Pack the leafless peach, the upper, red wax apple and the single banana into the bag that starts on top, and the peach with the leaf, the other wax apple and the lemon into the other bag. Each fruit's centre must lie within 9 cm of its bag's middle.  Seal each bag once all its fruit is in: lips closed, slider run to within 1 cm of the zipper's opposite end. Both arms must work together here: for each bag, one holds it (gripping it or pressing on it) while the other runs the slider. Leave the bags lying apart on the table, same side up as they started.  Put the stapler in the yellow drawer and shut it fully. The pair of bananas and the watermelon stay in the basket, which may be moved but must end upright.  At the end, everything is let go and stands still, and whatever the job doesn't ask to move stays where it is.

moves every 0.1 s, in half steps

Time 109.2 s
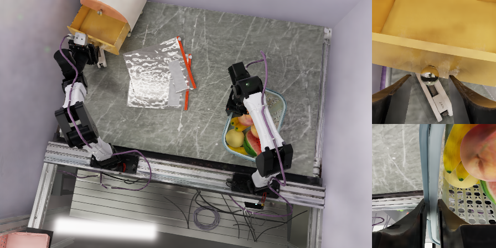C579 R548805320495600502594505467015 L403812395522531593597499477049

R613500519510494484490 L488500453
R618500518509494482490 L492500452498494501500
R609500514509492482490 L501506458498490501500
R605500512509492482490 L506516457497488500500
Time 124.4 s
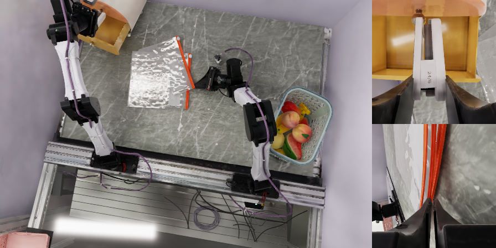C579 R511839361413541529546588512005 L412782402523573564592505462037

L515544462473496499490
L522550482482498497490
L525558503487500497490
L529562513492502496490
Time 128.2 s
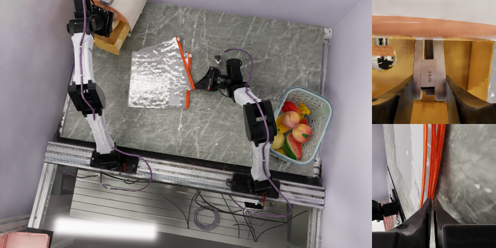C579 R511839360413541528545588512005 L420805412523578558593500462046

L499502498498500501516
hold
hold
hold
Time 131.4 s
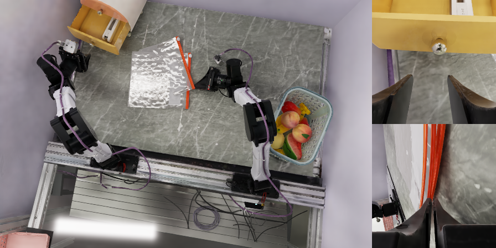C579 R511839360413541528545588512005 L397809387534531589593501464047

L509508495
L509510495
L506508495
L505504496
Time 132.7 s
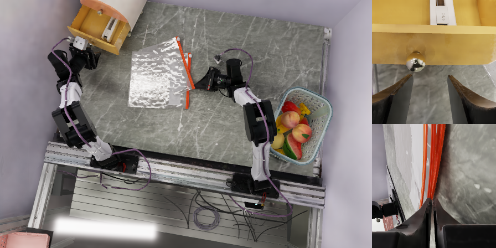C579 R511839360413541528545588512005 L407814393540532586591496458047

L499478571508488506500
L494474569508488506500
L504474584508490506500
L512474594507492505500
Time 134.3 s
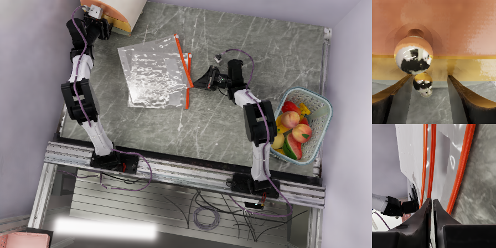C579 R510833358409530528533594505005 L418813424539531587592498460047

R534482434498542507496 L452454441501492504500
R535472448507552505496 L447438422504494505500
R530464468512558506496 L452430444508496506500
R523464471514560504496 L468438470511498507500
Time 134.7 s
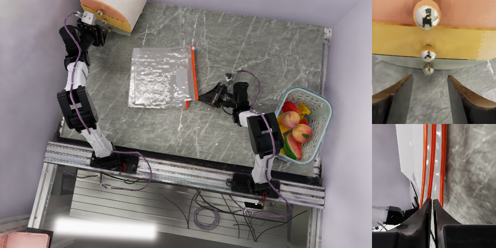C579 R516834345418533548534594494005 L412808415536531588593497463047

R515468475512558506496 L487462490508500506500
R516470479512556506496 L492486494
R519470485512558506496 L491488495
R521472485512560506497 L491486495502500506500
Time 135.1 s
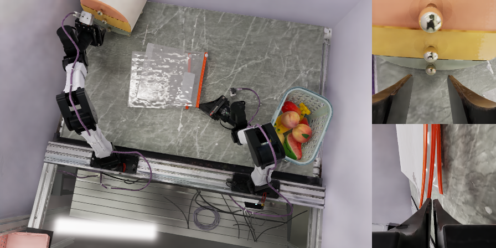C579 R517833336432533566534593488005 L412807414536531588593497463047

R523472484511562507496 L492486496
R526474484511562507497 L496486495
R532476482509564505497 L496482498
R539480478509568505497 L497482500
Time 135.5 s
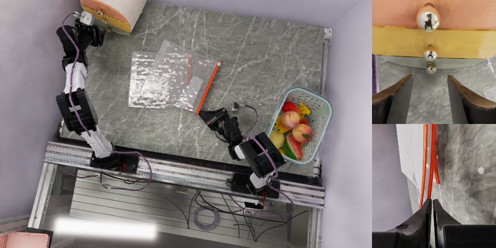C579 R517833328450533580532593482005 L412806413536531588592499462047

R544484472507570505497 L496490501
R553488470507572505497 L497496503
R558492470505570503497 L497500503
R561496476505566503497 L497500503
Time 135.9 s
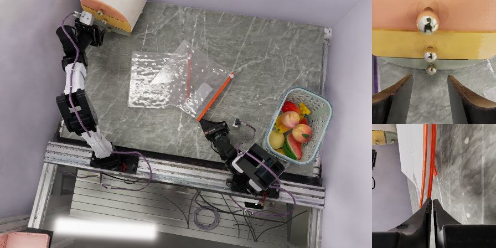C579 R519832320471531591527593477005 L412805413536531588592500462047

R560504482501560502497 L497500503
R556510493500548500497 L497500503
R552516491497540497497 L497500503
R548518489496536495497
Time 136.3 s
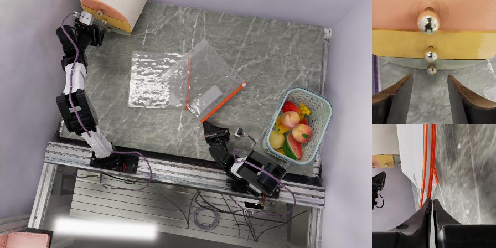C579 R523831318487528595521594475005 L412805413536531588592500462047

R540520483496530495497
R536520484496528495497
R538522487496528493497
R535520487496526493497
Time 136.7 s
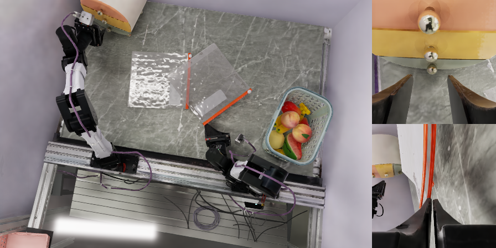C579 R525832314496530595519594472005 L411805413536531588593500462047

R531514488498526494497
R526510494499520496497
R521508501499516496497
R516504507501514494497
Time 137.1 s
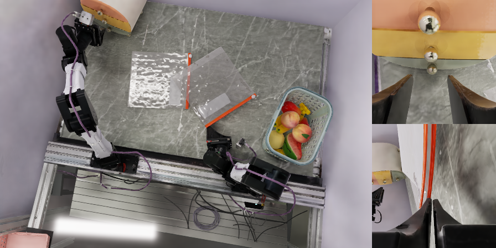C579 R528833312501531595518593469005 L411805413536531588593500462047

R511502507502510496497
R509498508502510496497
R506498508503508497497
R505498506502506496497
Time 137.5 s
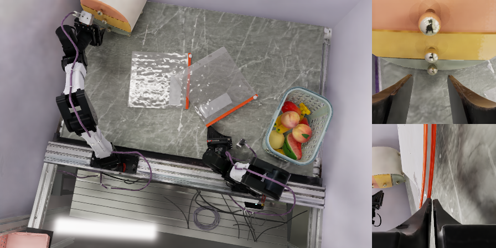C579 R529833313504530595518594470005 L411805413536530588593500462047

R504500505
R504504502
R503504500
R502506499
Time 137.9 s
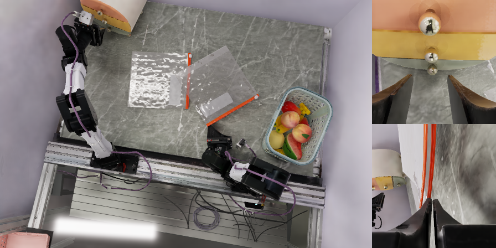C579 R529833313506530595518594470005 L411805413536530588593500462047

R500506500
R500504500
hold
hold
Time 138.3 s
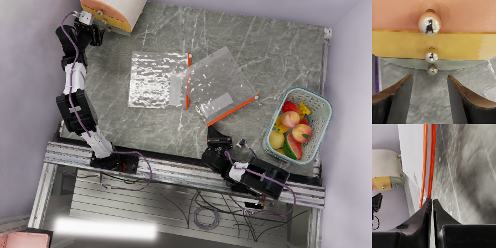C579 R529834313506530595519593469005 L411805413536530588593500462047

hold
L508514519
L516528539
L524536555
L528540560500500500500
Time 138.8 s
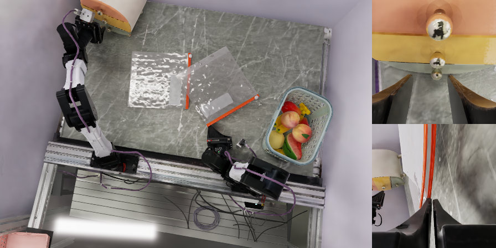C579 R529834313506530595519593469005 L411809419536531588592500462047

L533524550
L529504541
L521490535
L517484533
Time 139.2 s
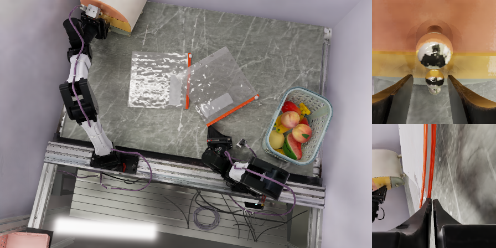C579 R529834313506530595519593469005 L414812425537531588592501461047

L513490523
L514500511
L513500510
L515500509
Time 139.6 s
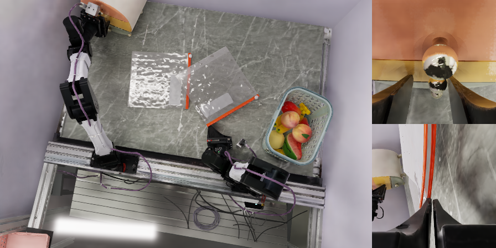C579 R529833313506530595519593469005 L415811426537531588592500461047

L505492491
L498484473
L491478458
L488474448
L488458448
L487452459
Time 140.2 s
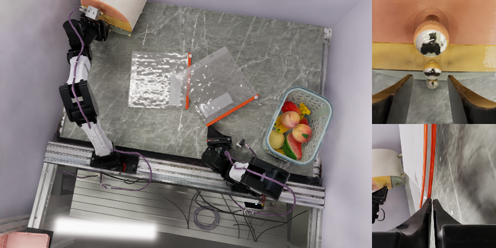C579 R529833313506530595519593470005 L414811421536532587592499462047

L488458463
L492472462
L497480461
L496478460
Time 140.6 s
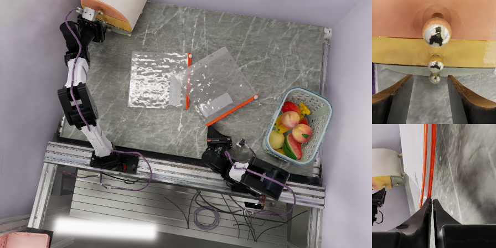C579 R529833313505530595519593470005 L412809419535532588593499463047

L495472463
L497470461
L498474463
L501480466
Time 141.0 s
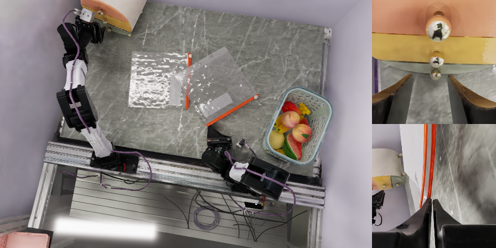C579 R529833313505530595519593470005 L411807417535531588593499463047

L502484470
L503488475
L503488475
L502486480
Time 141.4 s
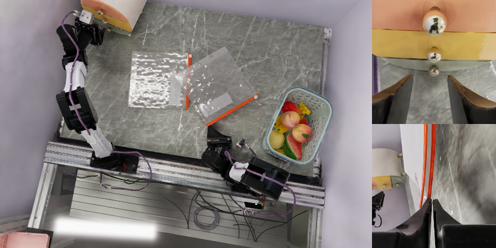C579 R529833313505530595519593470004 L411806415536530588593499462047

L501490489
L501498494
L502510496
L502514499
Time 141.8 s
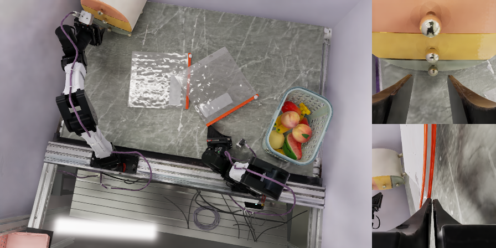C579 R529833313505530595519593470004 L411804414537530588592500461047

L500510500
L500504503
L500504503
L500504503
L500504503
L500504503
L500504503
R506500495 L550504495494504502500
R513502487 L602506489489508506500
R519502482 L645506482486510509500
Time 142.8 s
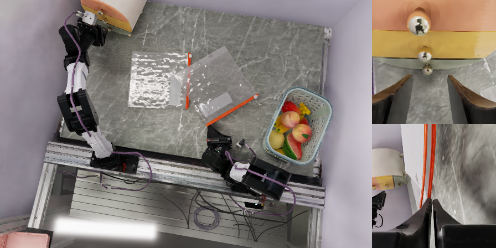C579 R529832313505529596517594471004 L418807413538533586591499459047

R527508476 L676498475486514511500
R533518471496502495497 L669486473487512513500
R536522468496502493497 L649484474487506513500
R534522475496502493497 L640494476484504515500
